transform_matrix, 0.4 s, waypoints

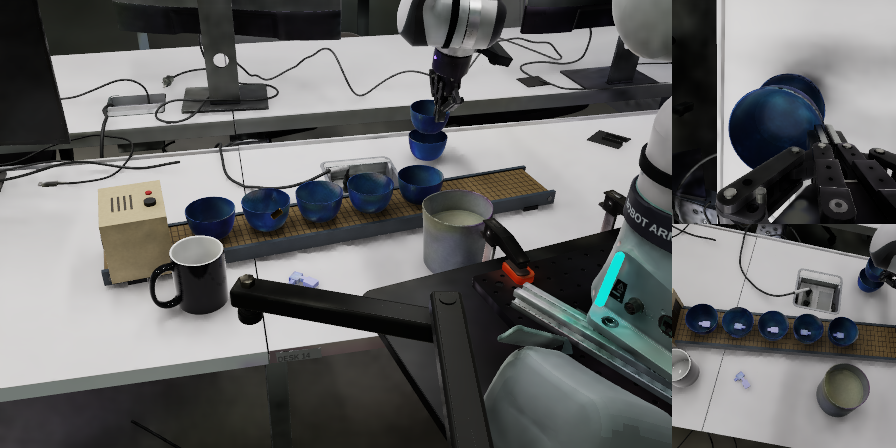R 732 -141 119, 22 -1 -97, -97 6 -22, 4. Camera -384 528 667, 79 -30 -54, -36 -93 0
matrix: -0.062 -0.973 0.224 0.732 -0.998 0.062 -0.007 -0.141 -0.007 -0.224 -0.975 0.119; gripper: 0.004

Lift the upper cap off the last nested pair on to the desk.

matrix: -0.066 -0.977 0.203 0.580 -0.998 0.065 -0.012 -0.147 -0.001 -0.203 -0.979 0.137; gripper: 0.000
